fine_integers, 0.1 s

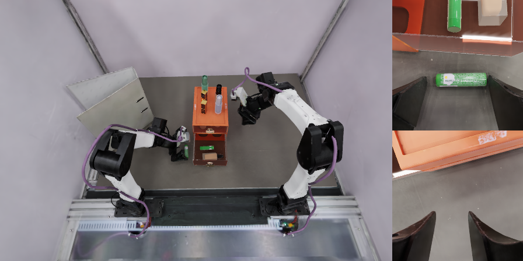R 361 -163 148, 17 55 -81, 95 -31 -1, 44. L 269 111 20, 4 -82 -57, -100 -5 0, 84. Camera -155 30 924, 51 3 -86, -1 -100 -4
36095,-16321,14788,-21739,-15816,-6895,4376,26926,11067,2004,16854,-16030,8863,8444

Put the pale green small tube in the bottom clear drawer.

36096,-16334,14770,-21753,-15821,-6887,4427,26633,11165,1510,17068,-16037,8645,8500
